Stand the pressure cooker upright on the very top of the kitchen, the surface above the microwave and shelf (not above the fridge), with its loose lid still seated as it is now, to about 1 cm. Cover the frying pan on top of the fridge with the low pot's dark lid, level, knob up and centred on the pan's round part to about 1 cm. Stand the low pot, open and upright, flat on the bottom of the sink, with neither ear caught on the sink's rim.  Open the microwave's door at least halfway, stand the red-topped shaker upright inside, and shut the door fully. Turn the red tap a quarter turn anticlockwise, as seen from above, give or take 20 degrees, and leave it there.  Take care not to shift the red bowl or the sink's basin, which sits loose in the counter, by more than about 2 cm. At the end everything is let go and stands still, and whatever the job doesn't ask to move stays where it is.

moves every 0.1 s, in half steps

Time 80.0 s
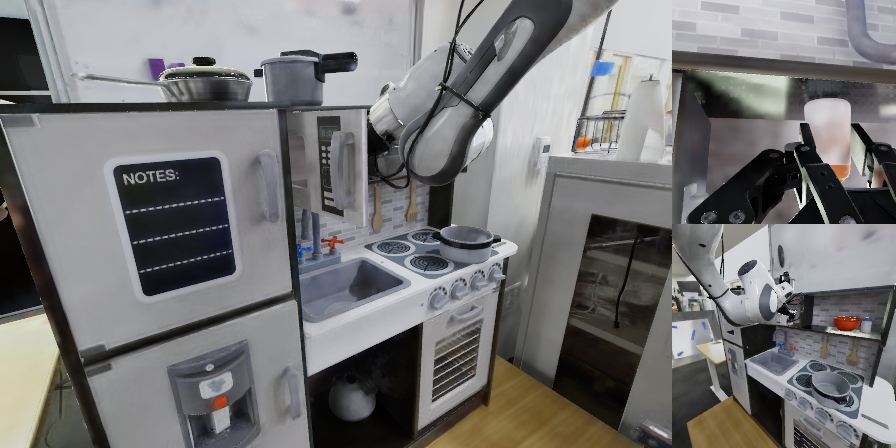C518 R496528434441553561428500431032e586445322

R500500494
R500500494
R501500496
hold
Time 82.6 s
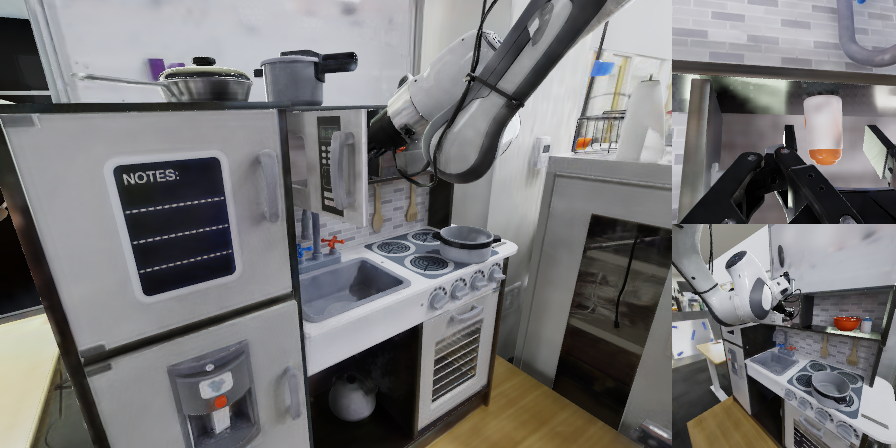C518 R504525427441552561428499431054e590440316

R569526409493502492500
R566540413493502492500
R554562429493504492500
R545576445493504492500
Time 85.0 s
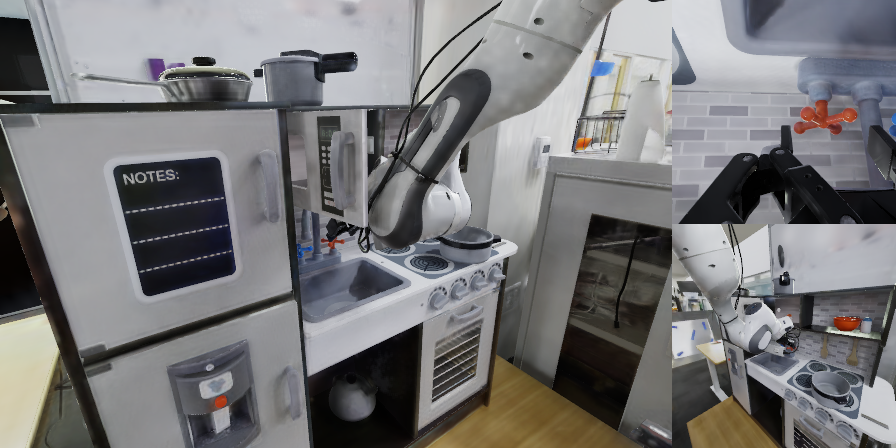C518 R498568434452566558422498438059e574461332

R490532514500498494500
R490532514500498494500
R491534516500498494500
R492532513500498494500
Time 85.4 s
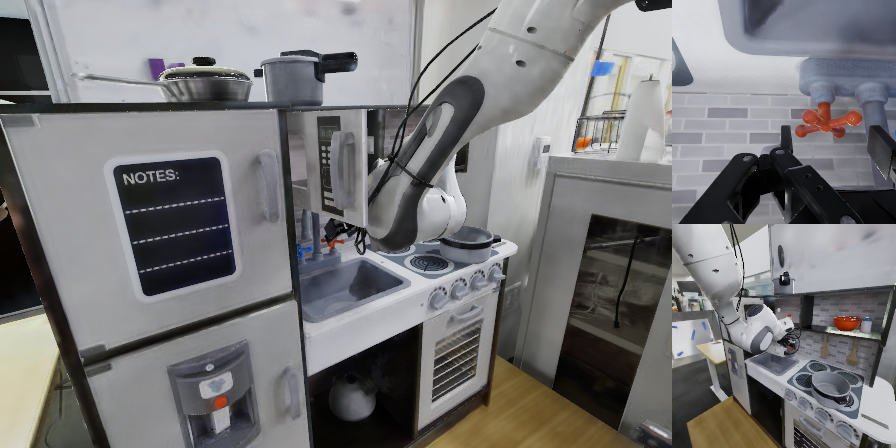C518 R497569436452565558422498438059e573462332

R492530509499498492500
R496528506499498492500
R497524503499498492500
R497522503500498494500
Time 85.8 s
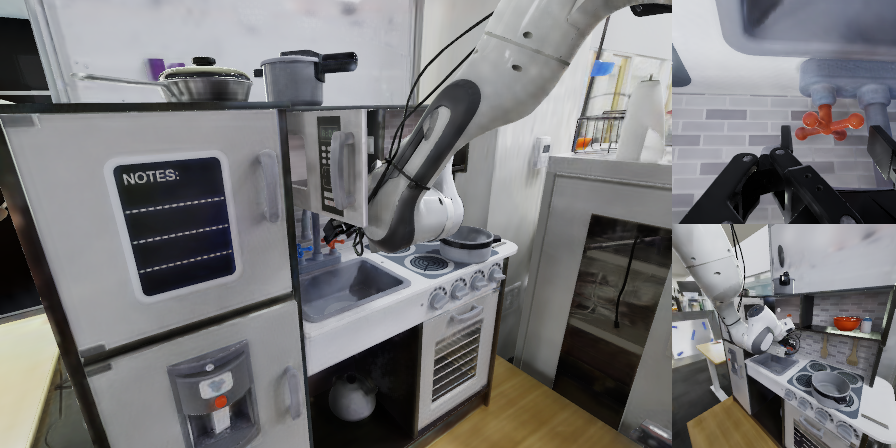C518 R496570436452566558422498438059e572464333

R499522503500498494500
R499520503
R498514501
R498508501
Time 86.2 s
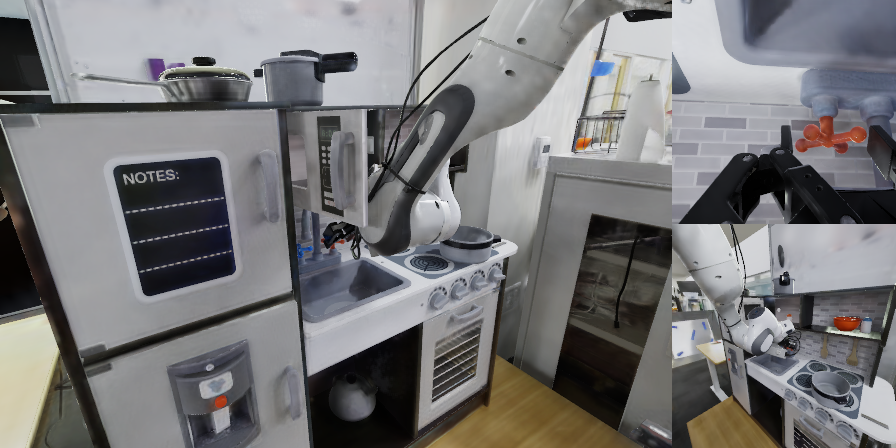C518 R496573436453567558422500437059e571465333

hold
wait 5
R503498501
R504498505
R512498504
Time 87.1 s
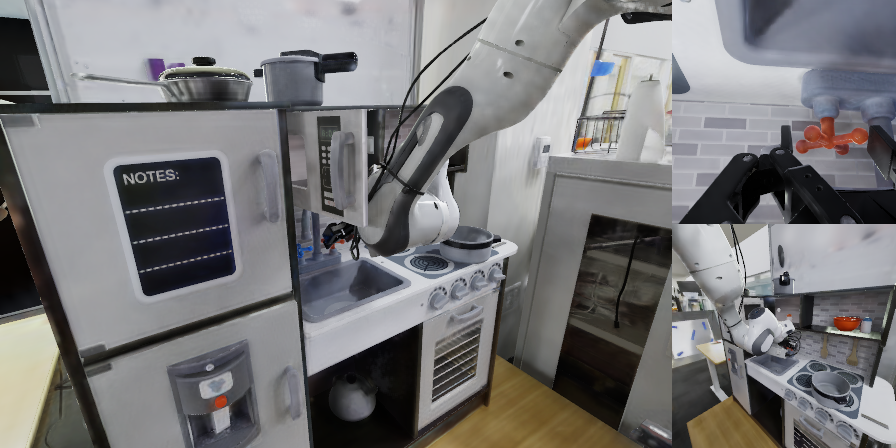C518 R496573437454567558422501437059e571465333

R520498504
R527498506
R534498508
R540498512
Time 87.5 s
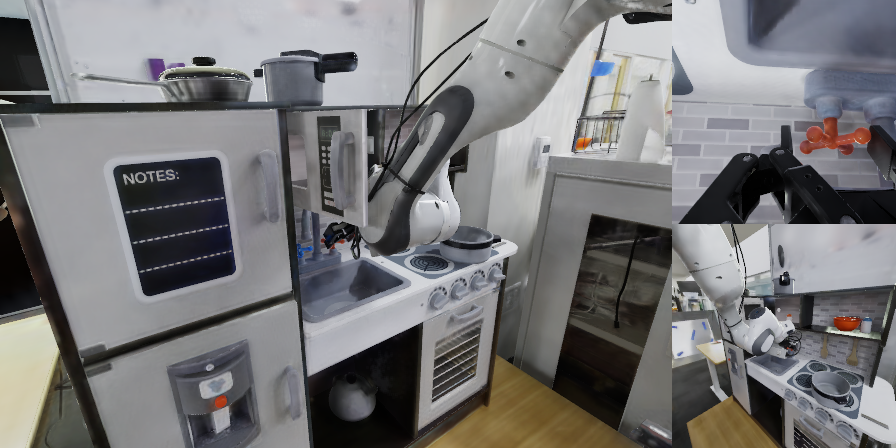C518 R497573437454567558422500437059e571465333

R543498515
R541496516
R534496512
R523496507
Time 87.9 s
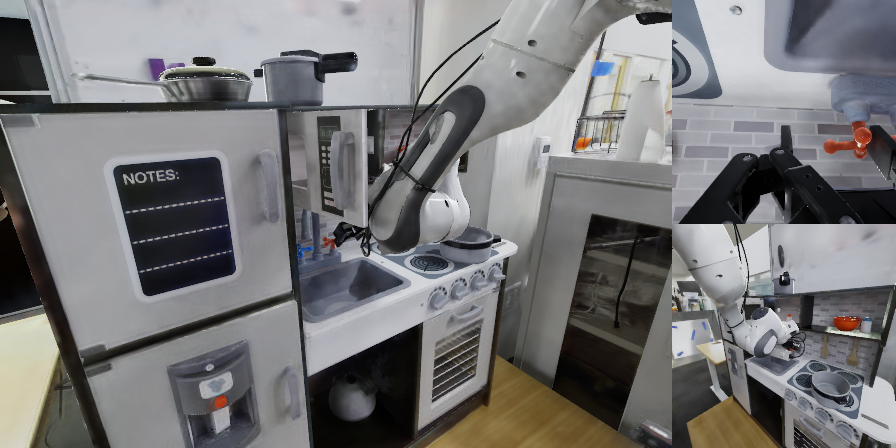C518 R503573440455567559421501439059e575465334

R511496501
R508498499
R510498499
R508498497
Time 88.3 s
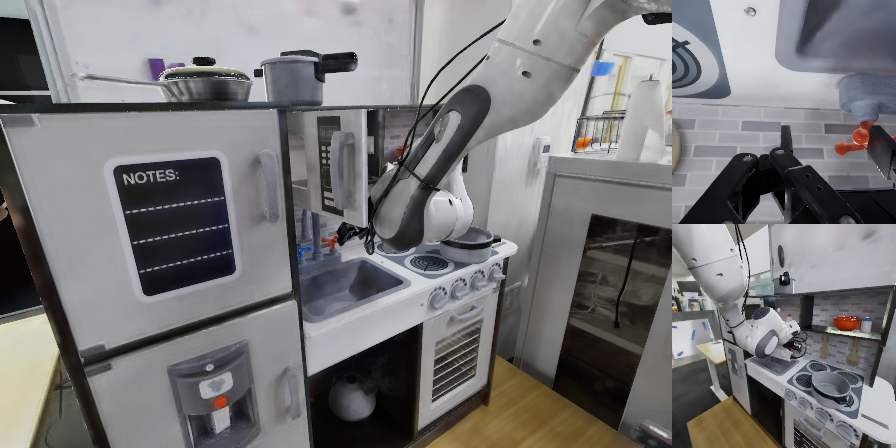C518 R504573440455567559421501439059e576465334

R506498498
R503500497
R501500496
R500500494
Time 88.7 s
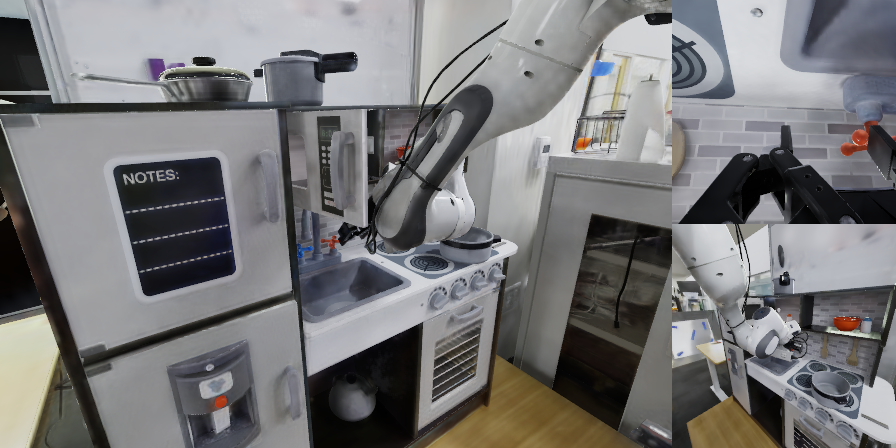C518 R505573441455567559421501438059e577465335

R498500494
R501500496
hold
hold
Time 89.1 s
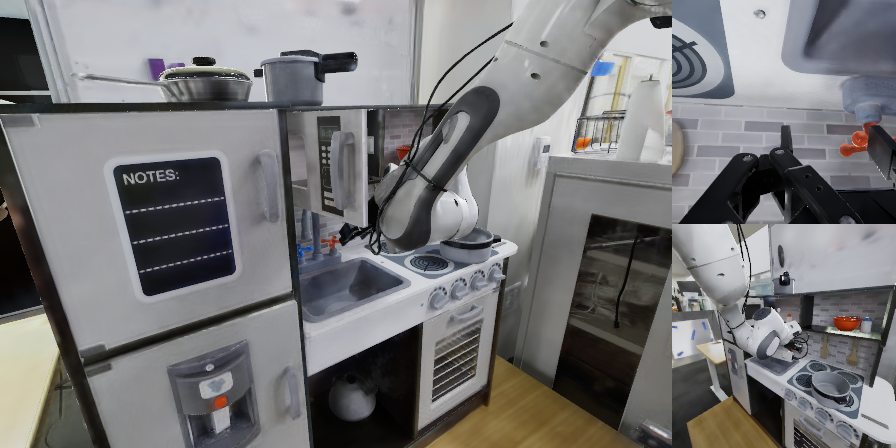C518 R506573440454567558422501437059e579466335

R497498497
R497498497
R497498497
hold
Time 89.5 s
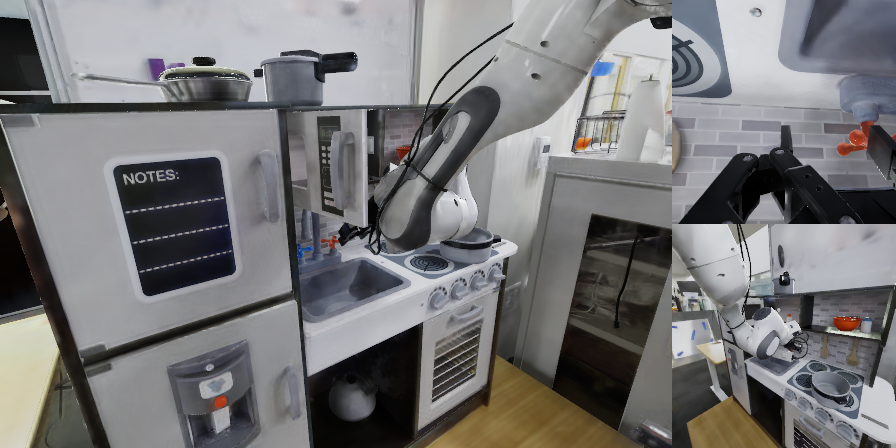C518 R505573440453567558422501437059e580466335

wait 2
R507490489501486502500
R512480479501472504500
R523470473504462507500
R538464475507458508500
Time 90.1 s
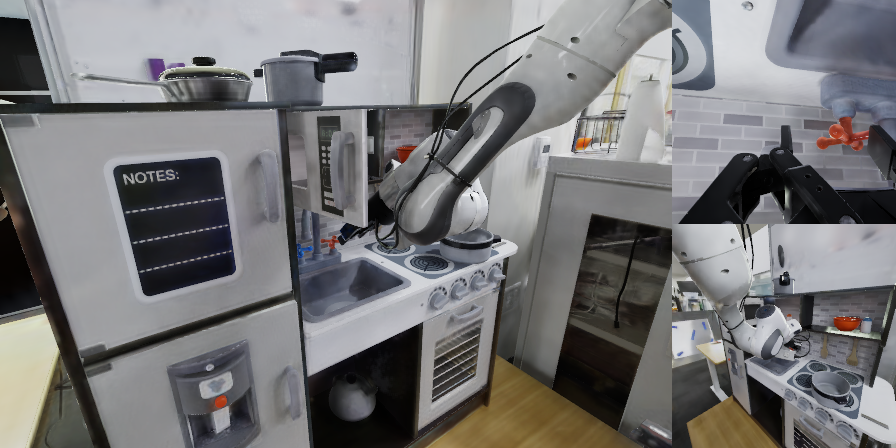C518 R505570436445567550432499427059e593468336

R540464468509454508500
R533462461509452508500
R528464446506452506500
R526466434503456503500
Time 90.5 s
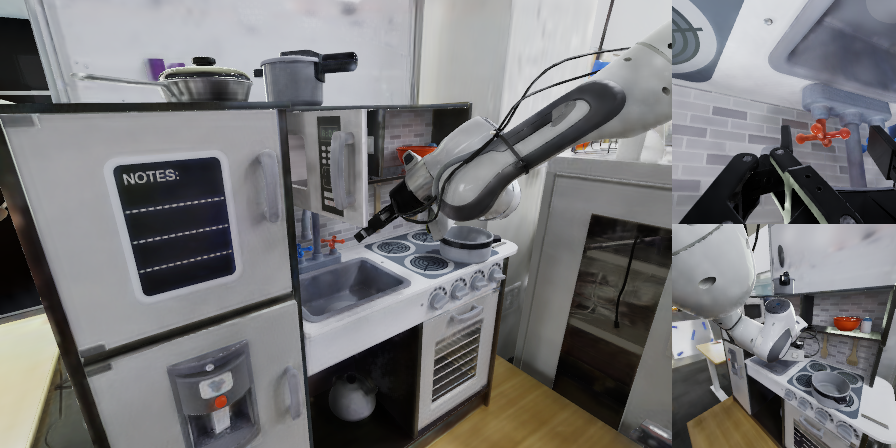C518 R513566429435567536451500413059e621476333

R518472439503464503500
R517474431504466499489
R521476425503464495489
R525478428502468493491
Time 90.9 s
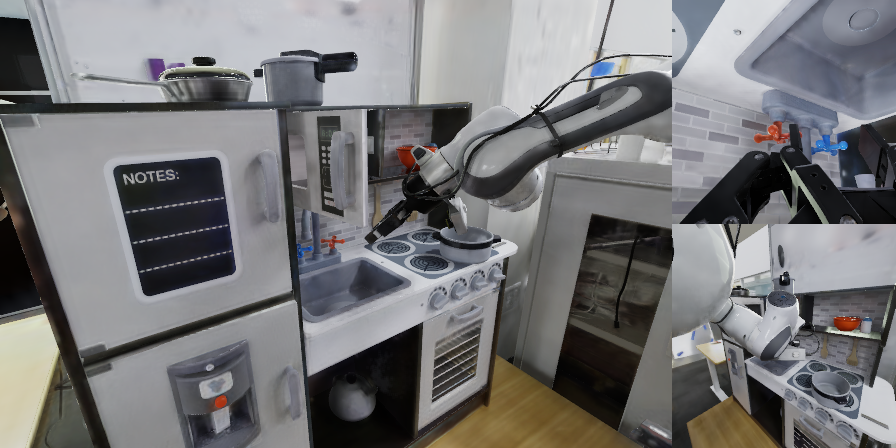C518 R516564418432569523468500405048e635481327

R530474425499472492493
R533474422499476490493
R532472413496476489494
R525478437499484490500
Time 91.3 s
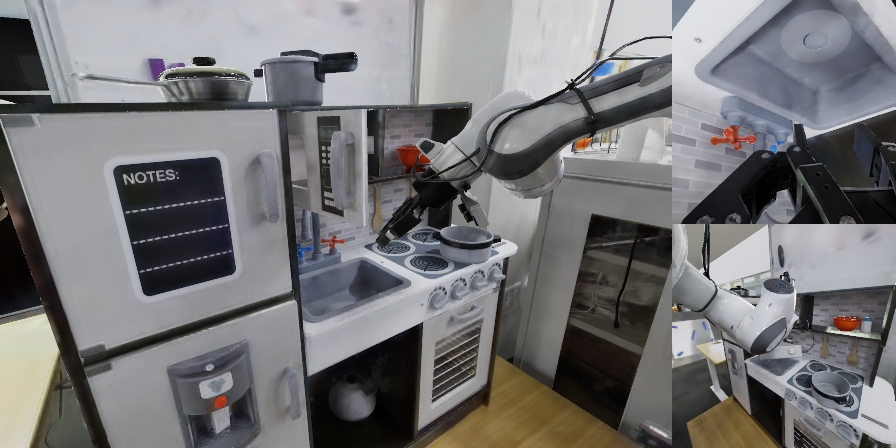C518 R519561407433573514479499402041e642480322

R525476435497490486492
R523476429496496482492
R523472418494498477494
R523474437496502480500
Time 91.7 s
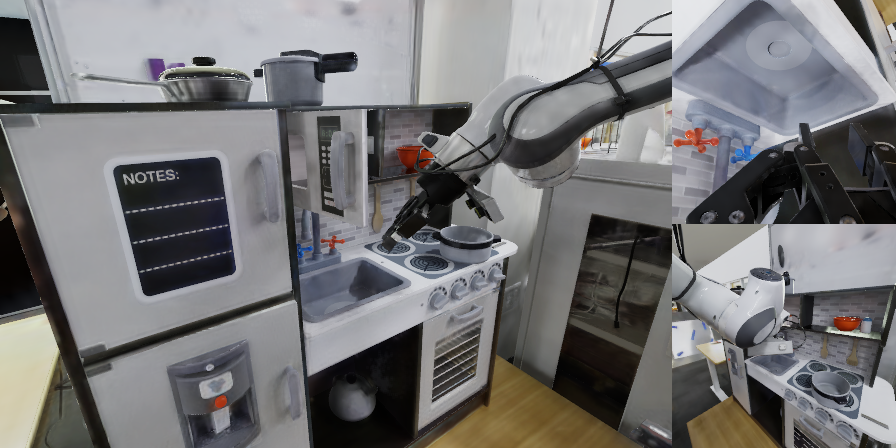C518 R521558395436577508485498401033e644474317

R525474435494508477493
R523474431493514473493e451360449
R520472422492518469493e438348441
R516468416491524467494
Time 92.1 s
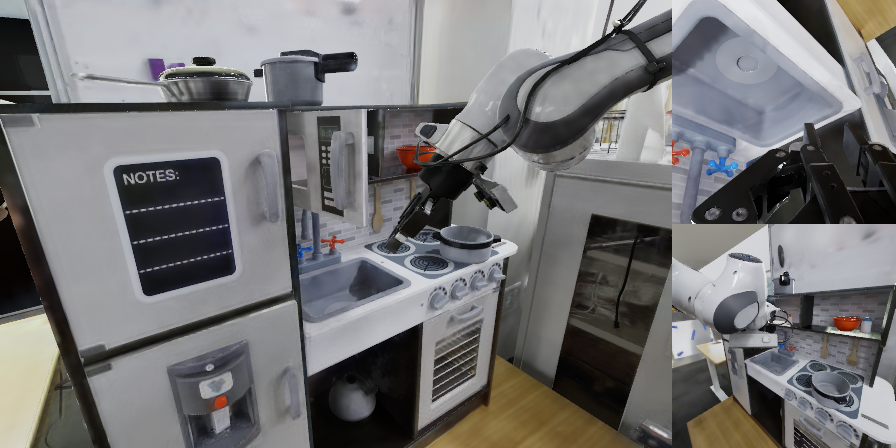C518 R521555383444583505481494402025e642461311

R516468415492530463494
R517474431495528466494
R516478434497532465495
R514478434497534465495
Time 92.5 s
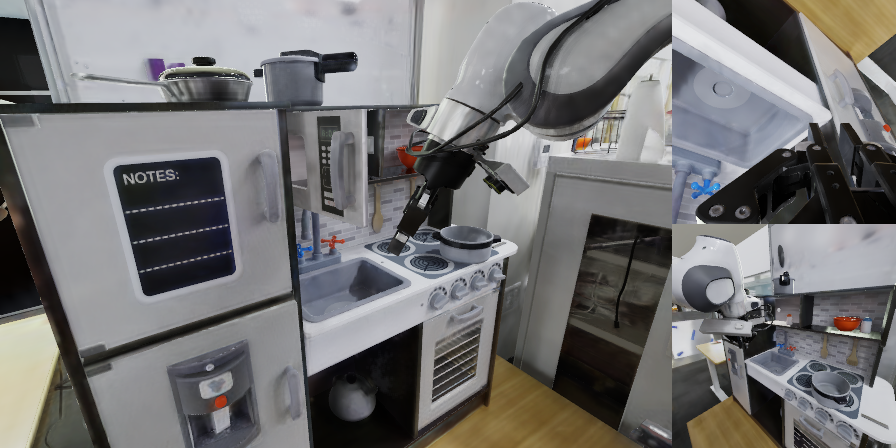C518 R520552370455589506471492405019e635447304

R513480449499530471500
R509480446496532470495
R504476444496534470495
R501476458498528475500
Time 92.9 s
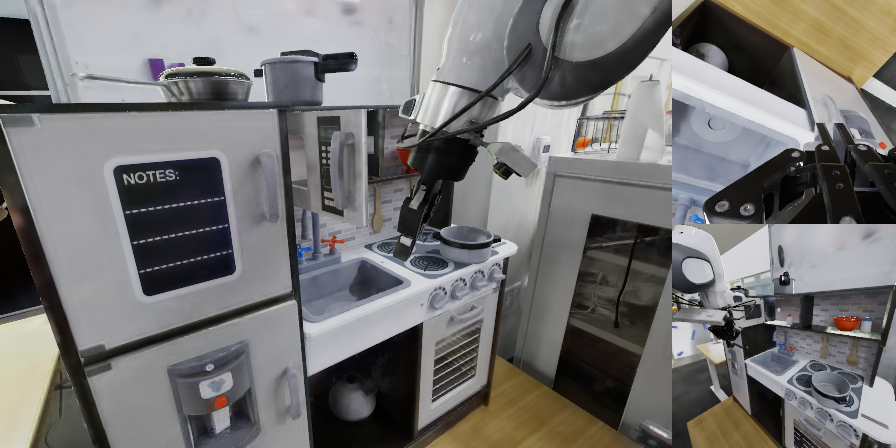C518 R521549358470595507457493410009e626435295

R489472455499532477495
R482468451497536478495
R480470467499530485500
R469464464498534488500
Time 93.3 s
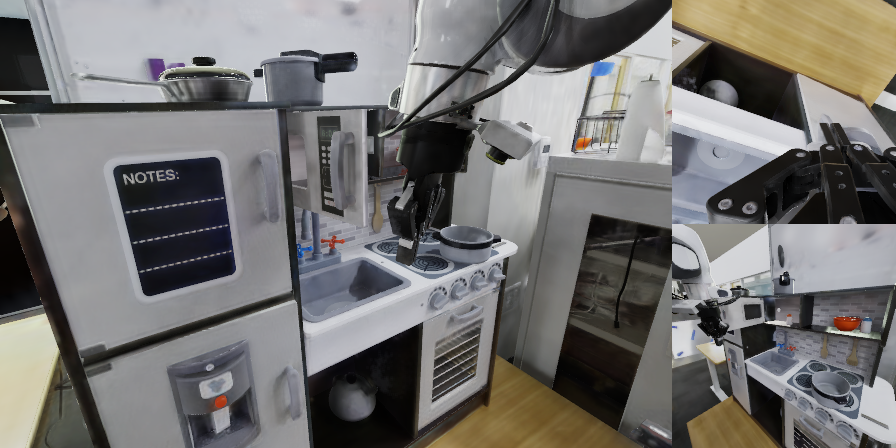C518 R520546347485599508442498418004e620429287

R461460460498542488500
R447452461497548492500
R435446463500552494490
R425442479504552499496
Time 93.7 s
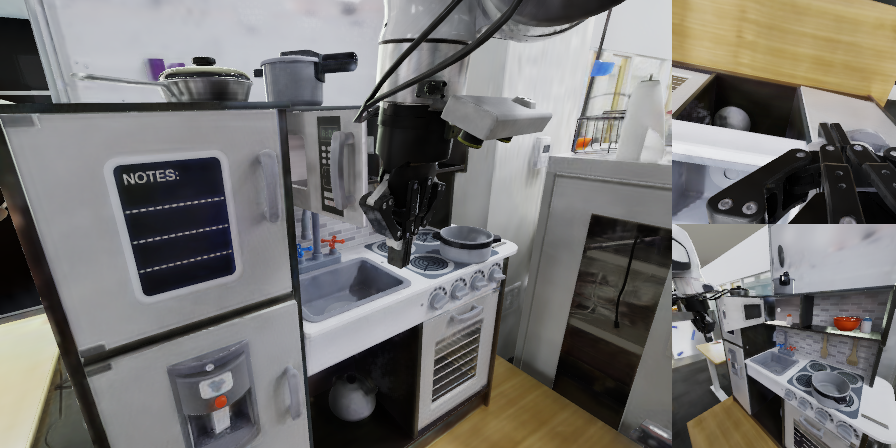C518 R515542337493599508425500434002e615426284

R419438491507554502496
R418434506513552508500
R418430515518550511500
R425426527524544515500
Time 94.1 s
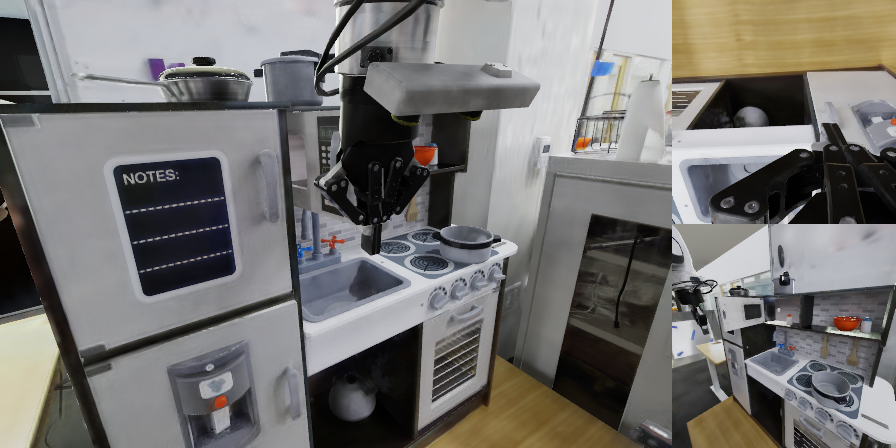C518 R506536334495599516411502455000e610424280

R430424536531540517500
R437422551540534518500
R441420558544530519500
R443422561545524521500
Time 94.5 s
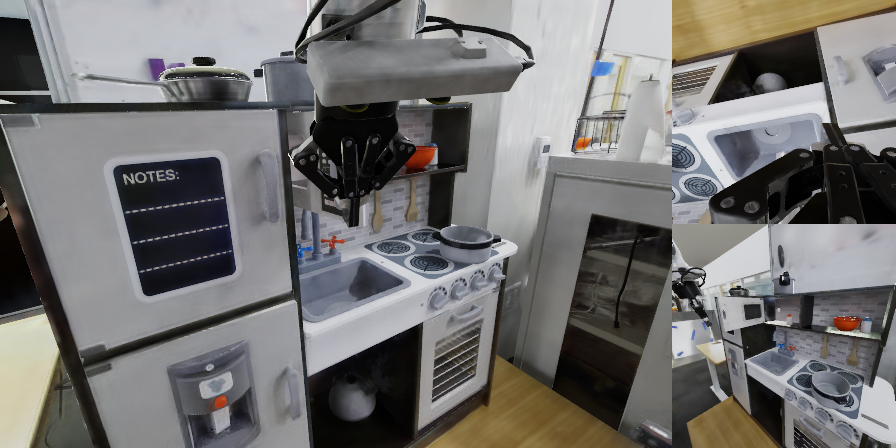C518 R502529337495595532405505470000e608422276

R443422561546520523500
R448438547532512521500
R454454532520506516500e485496494
R459464522509500514500
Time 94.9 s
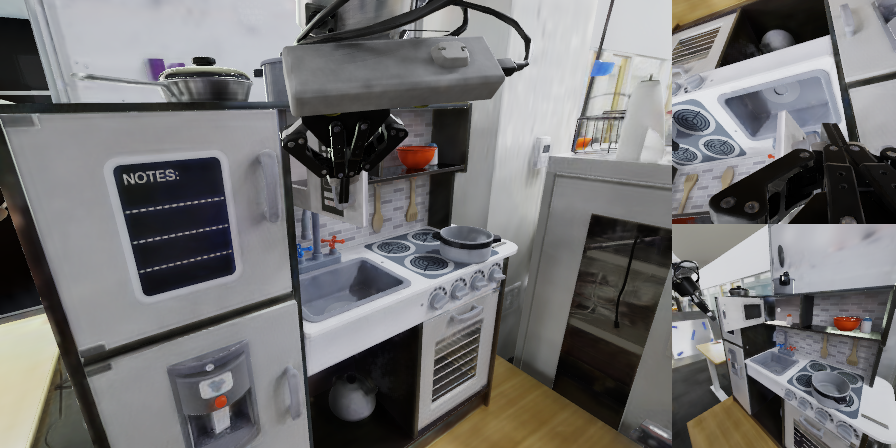C518 R500523343494587549402505480000e607421273

R460468518506498511500
R461470515504498511500
R460470513502498512500
R466474511501498510500
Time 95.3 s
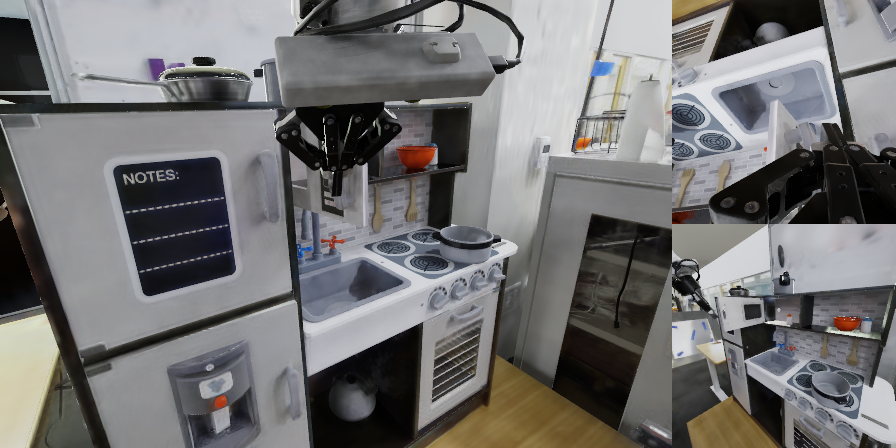C518 R497521344491586550402502480000e607421273

R475484508
R487494504
R494500500
hold
